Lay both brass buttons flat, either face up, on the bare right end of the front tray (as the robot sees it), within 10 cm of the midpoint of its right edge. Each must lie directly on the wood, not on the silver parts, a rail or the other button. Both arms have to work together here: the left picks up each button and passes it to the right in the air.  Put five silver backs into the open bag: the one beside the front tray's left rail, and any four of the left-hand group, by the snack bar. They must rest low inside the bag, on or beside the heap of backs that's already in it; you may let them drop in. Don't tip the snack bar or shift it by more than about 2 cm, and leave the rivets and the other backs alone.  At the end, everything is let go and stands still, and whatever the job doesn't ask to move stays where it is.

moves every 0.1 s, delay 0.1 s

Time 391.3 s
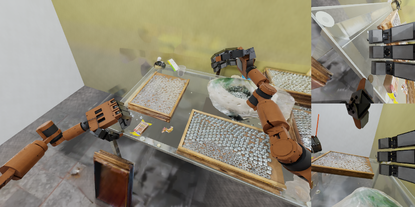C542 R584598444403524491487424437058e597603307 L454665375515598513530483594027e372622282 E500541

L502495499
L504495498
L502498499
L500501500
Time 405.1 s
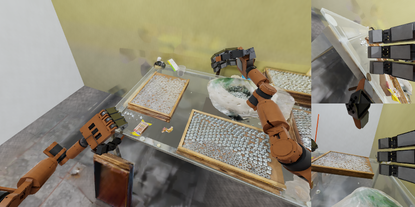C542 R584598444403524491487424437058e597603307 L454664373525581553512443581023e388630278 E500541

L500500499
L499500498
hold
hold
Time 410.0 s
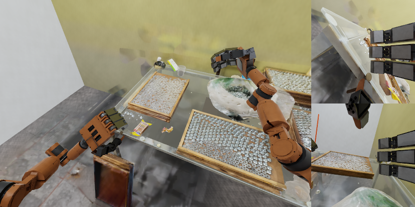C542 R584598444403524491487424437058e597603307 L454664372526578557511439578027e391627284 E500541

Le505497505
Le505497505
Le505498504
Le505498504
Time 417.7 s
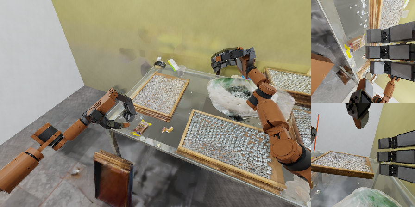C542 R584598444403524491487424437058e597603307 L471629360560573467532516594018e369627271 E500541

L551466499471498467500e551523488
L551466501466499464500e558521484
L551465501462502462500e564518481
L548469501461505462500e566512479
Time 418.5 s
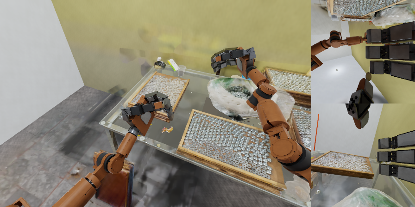C542 R584598444403524491487424437058e597603307 L511603361566443451575543550018e415638258 E500541

L514491498487504487500e521497491
L506496499495501495500e508498497
hold
hold
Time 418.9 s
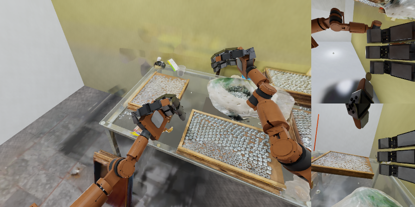C542 R584598444403524491487424437058e597603307 L515601360557431456581540543018e423637255 E500541

hold
hold
R504501500499501499500e501502499
R514505499499504497500e503507496
R526510497500508493500e505515491
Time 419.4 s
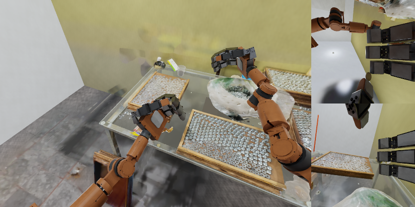C542 R586597444403523492486423437058e598604306 L515601360557430456581540543018e423637255 E500541

R535512494501511490500e507521486
R538508490502512487500e510526482
R533502485505512485500e512529477
R522494479508511483500e513532472
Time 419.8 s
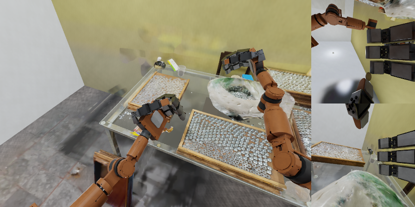C542 R602600440410541511461431439058e602615298 L515601360557430456581540543018e423637255 E500541

R503486471512508484500e514534467
R481482463515504482500e516533463
R456478455517498484500e516531460
R437480446517493485500e515526460
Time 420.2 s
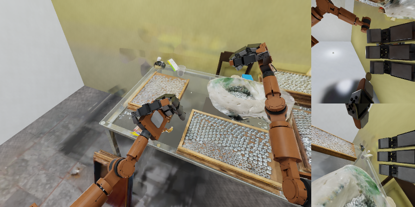C542 R595590425421554528445456429058e608628284 L515601360557430456581540542018e423637255 E500541

R419486435517488487500e515524458
R410490426516484491500e515520458
R413495422514482493500e514515462
R419499420512481496500e514512465
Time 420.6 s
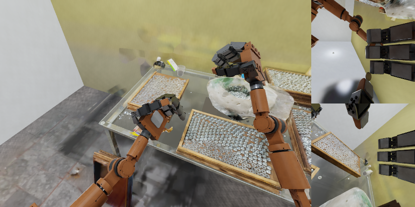C542 R564585399423559526456480413057e614636270 L515601360557430456581540543018e423637255 E500541

R434502427509483497500e512508471
R452502442506486498500e508505478
R473502465504492499500e505503487
R490501487e502501495
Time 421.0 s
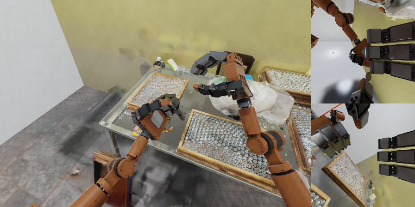C542 R539584371420558515476493403058e618640259 L515601360557430456581540543018e423637255 E500541

R499500498
hold
hold
hold
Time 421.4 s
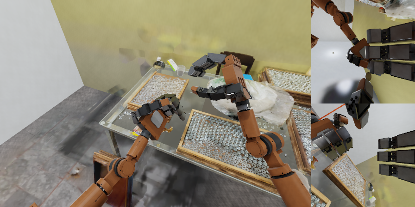C542 R538585369420559515477494403058e619640258 L515601360557430456581540543018e423637255 E500541

hold
R500499501501501499500e499500500
R502496502504502499500e497500501
R503492502509503498500e495500502
R501490501514505496500e492501503
R499490499517505494500e490501503
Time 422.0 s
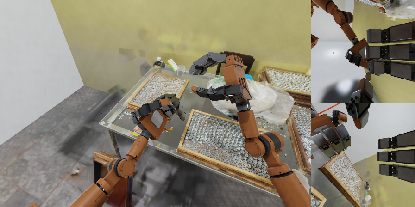C542 R538583370423559525473506404058e617640258 L515601360557430456581540543018e423637255 E500541

R494491495518504493500e488501504
R488496491519502490500e488501504
R481502485520500488500e487501504
R477509483520499487500e486500504
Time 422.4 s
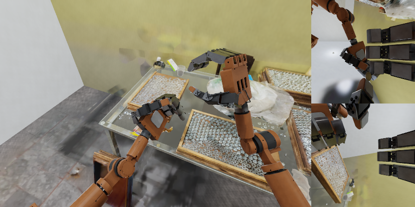C542 R535581367430559542473532409058e613641259 L515601360557430456581540543018e423637255 E500541

R473516480518496486500e486500504
R472521480515495486500e488500504
R473525480513495486500e490500503
R477524483510494488500e491500503
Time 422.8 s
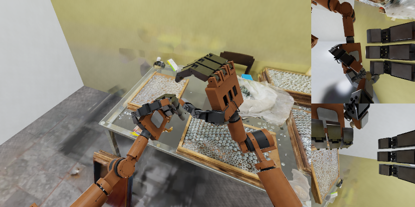C542 R524589358439560552486557419058e608641261 L515601360557430456581540543018e423637255 E500541

R483520487507495491500e493499503
R490513493504498494500e496500501
R496505497502499497500e498500500
hold
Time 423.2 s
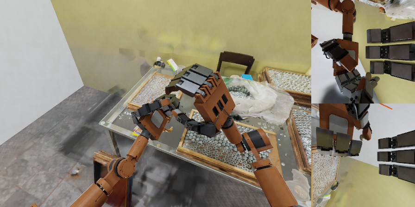C542 R518596354444562554498565424058e605641261 L515601360557430456581540543018e423637255 E500541

hold
hold
hold
R498501502
R496502504
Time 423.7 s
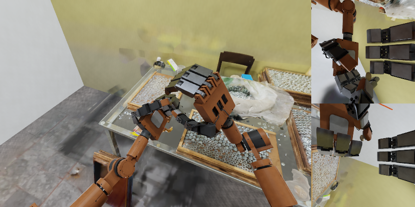C542 R518596354443562554498565424058e605641262 L515601360557430456581540543018e423637255 E500541

R496502504
R496501503
R496501503
R496502502
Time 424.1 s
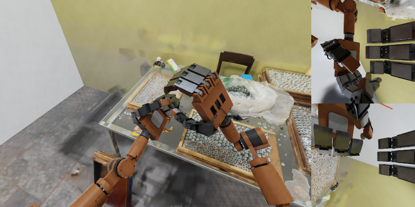C542 R517597356443562554498565424058e604640263 L515601360557430456581540543018e423637255 E500541

R497502502
R498501502
R499500503
R499500503
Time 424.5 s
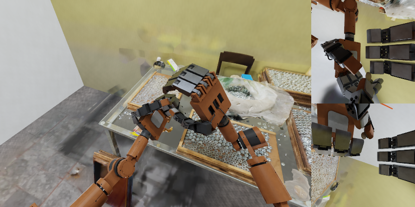C542 R516597357443562554498565424058e603640264 L515601360557430456581540543018e423637255 E500541

R498500502
R498500502
R499500502
R499500502
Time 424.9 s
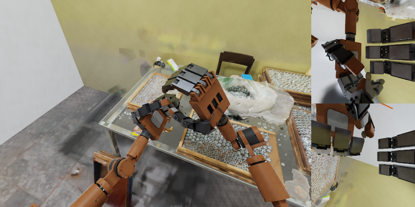C542 R515597358443562554498565424058e602640265 L515601360557430456581540543018e423637255 E500541

R499501502
R499501502
R499500502
R498500502
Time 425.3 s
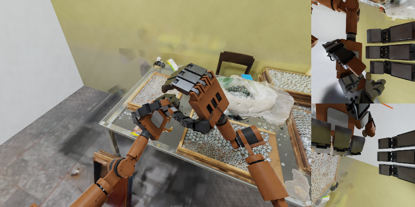C542 R515598358443562554498565424058e602639266 L515601360557430456581540543018e423637255 E500541

R498501502
R499501502
R499500502
hold
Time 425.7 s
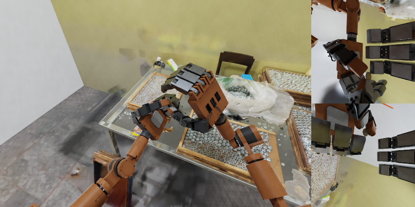C542 R514598359443562554498565424058e601639266 L515601360557430456581540543018e423637255 E500541

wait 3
R499500500
R499501501
R498502501
R498502501
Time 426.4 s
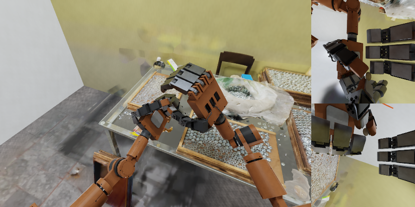C542 R514598360443562555498565424058e601639267 L515601360557430456581540543018e423637255 E500541

R498501501
hold
R499501501500500501494
R499501501500500501494
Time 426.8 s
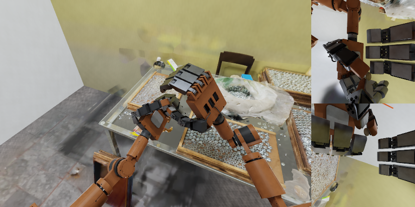C542 R513599360443561554498565424054e600639267 L515601360557430456581540543018e423637255 E500541

R499501501
R499501501
R499500500500500500488
R500500500500500500487
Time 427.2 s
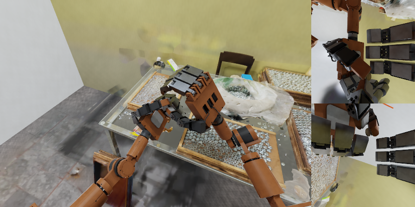C542 R513600360443561555498565424044e600639267 L515601360557431456581540543018e423637255 E500541

hold
hold
hold
hold
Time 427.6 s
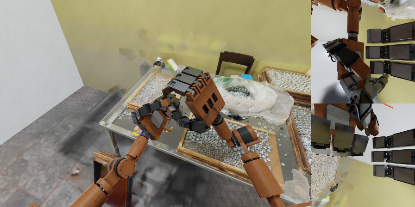C542 R513600360443561555498565424038e600639267 L515601360557431456581540543017e423637255 E500541

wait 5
R500499500500500500491
R500499500500500500491
hold
hold
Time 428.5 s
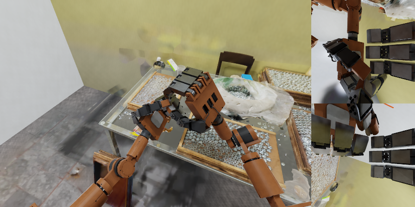C542 R513600361443561555498565424029e600639268 L515601360557431456581540543018e423637255 E500541

hold
hold
hold
hold
hold
hold
hold
R501499501
R501499501
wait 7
R499500499
R500500499500500500494
R500500499500500500494
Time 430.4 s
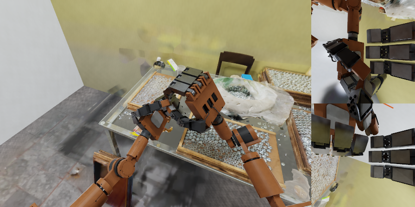C542 R513600361443561555498565424025e600639268 L515601360557430456581540543018e423637255 E500541

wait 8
R500501501
hold
R499500500500500500495
R499500500500500500495
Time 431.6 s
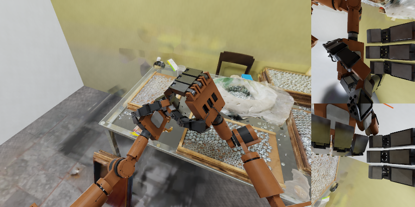C542 R513600361443561555498565424020e600639268 L515601360557431456581540543018e423637255 E500541

hold
hold
hold
hold
